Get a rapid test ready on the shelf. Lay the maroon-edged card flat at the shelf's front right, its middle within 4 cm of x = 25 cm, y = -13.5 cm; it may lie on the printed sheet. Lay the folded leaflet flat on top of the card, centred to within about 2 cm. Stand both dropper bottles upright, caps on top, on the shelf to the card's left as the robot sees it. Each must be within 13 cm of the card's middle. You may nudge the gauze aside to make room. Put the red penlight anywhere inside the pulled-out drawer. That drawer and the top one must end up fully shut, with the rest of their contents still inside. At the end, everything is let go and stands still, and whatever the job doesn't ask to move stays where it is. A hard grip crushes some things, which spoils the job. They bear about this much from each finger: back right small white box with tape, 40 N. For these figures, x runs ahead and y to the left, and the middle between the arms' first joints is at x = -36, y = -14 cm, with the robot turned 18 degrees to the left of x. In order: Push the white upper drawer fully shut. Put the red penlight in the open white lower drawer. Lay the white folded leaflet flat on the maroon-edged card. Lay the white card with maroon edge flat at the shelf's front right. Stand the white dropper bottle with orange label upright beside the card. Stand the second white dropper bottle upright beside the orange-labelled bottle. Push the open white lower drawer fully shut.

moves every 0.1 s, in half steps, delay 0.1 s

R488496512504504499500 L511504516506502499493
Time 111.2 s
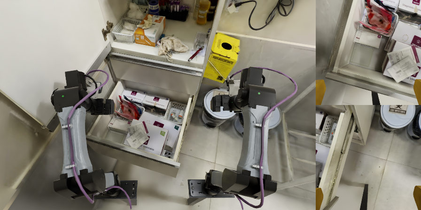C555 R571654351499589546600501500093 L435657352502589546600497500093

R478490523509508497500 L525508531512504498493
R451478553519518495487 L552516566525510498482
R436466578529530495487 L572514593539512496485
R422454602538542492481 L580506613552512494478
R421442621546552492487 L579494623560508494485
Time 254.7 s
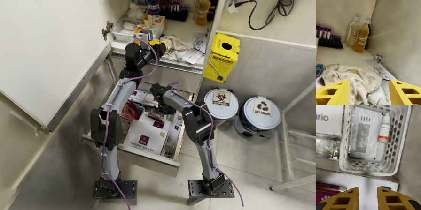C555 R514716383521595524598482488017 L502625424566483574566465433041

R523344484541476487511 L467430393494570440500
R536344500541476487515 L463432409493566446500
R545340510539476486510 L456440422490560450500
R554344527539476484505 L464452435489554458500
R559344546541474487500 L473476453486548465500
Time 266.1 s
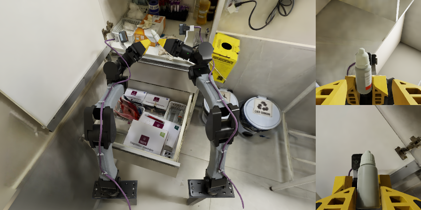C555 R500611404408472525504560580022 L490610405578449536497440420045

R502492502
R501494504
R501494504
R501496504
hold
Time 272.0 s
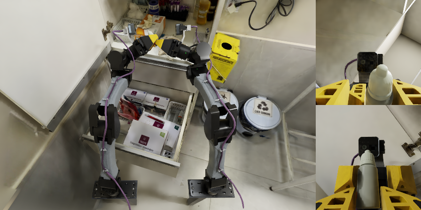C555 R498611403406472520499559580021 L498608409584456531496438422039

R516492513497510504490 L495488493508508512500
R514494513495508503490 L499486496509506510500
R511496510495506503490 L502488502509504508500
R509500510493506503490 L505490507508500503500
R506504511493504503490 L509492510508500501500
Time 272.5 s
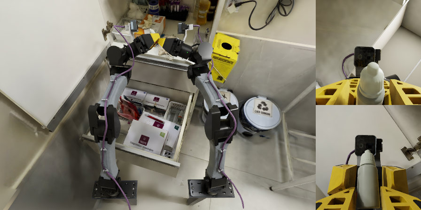C555 R499609403407470522501558582021 L500606407589462526495437423039

R505504509494502501490 L507494507510498502500
R501502506 L503492505512498500500
R497504506 L499494504512496500500
R497502504 L500492502514496500500
R497502504 L498492502514498500500
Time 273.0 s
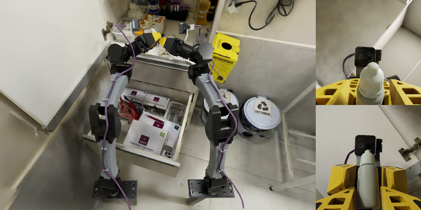C555 R500609404407470524502559581021 L501606408589463526495435424039

L498490500514498498500
L498490500512498498500
R496500497 L496490497512498498500
R497500495 L497490495510498500500
R497500495 L497492495508498499500
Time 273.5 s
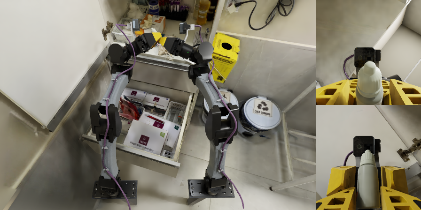C555 R501609405408470525502560580021 L502606409589463525495437423039

R497500495 L497492495
R497500495 L496494497
R496502497 L496494497
R496502497 L496496499
R496504499 L498496500
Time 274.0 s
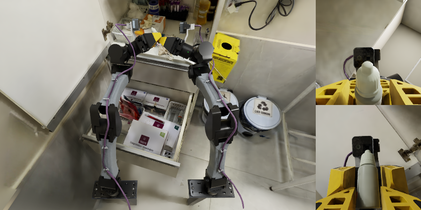C555 R500609404408470525502560580022 L502605408589462524496440420040

R496506499
R498504500
R498504500
R498504500
R498504500
R500504502
R500504502
R500504502
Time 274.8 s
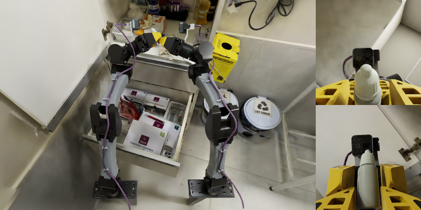C555 R500609404408470524502560580022 L502605408589462524496440420040

R500504502
R500504502
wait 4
L493500503
L491498507
L487496508498500500496
L484494510
R499504504 L488500510
R499504504 L490508512
R499506504 L490510512
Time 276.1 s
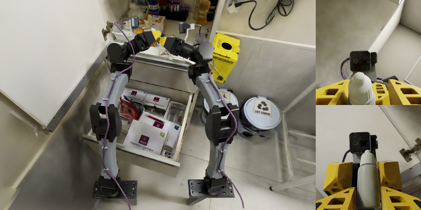C555 R500609403408470523501559581022 L501603407589461523495441420037

R499506506 L490512512
R499506506 L490512512
R499504504 L490512512
R499504504 L490510512
L494510509
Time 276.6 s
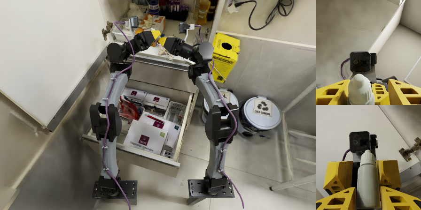C555 R500609404408470524501560580022 L500603408589461524495440420037

L501508504
L504508501
R502496498 L504508501
R502496498 L504506501
R500496498 L504506501
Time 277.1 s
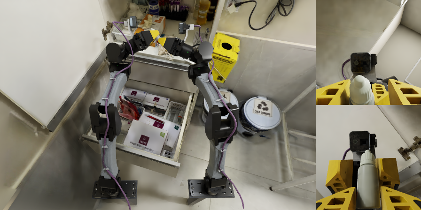C555 R500610404407471524502561580022 L499603409589461524495440420037

R500496498 L504504501
R500496498 L502504500
R502496498
R500496498
R500496498 L502504502
R500496498 L500504502
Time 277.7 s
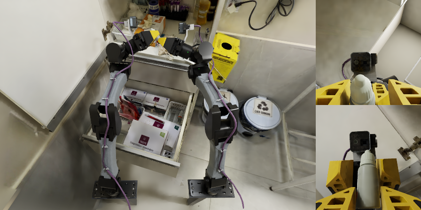C555 R500610404407471524502561580022 L500603409589461524495440420037

R500496498 L500504502
R500496498 L500504502
R500496498 L502504502
R500496498
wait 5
L499502504500500500494
L499504508500500500494
L499504506500500500489
L500498502500500500491
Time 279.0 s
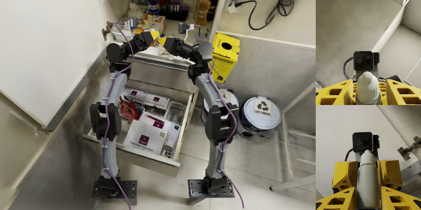C555 R500610404407471524502561579022 L500605410589462524495439421030

R502496498 L501490496502500498495
R501494496 L500492498
R501494496 L500492498
R501496496 L498492498
R501496496 L498492498502498500476
R501496496 L498492498502498500476
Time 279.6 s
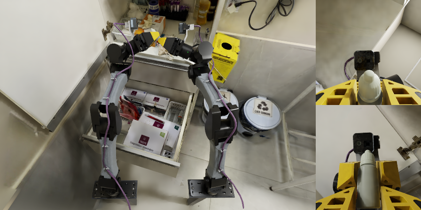C555 R500610405407471524502561579022 L500605410589462524495439421022

R501496496 L500494498500500500479
R501496496 L500494498500500500479
R501496496 L500494498500500500480
R501496496 L498494500
R500496498 L498494500
L500494498
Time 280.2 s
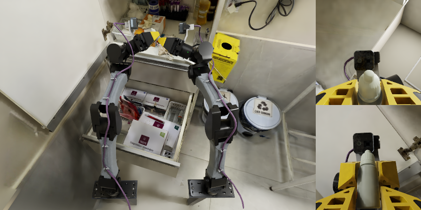C555 R500610404408471524502561579022 L500605410589462524495440420021

hold
hold
hold
R500500500500500500522
R500502500500500500522
R500502500500500500518
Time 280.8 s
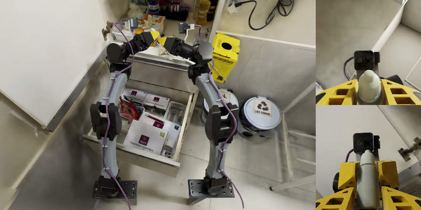C555 R500609404408470524501560580033 L500605409589462524495440420021

hold
hold
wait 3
R517508497 L494498499
R532514491 L488498498
R547520488 L484500497
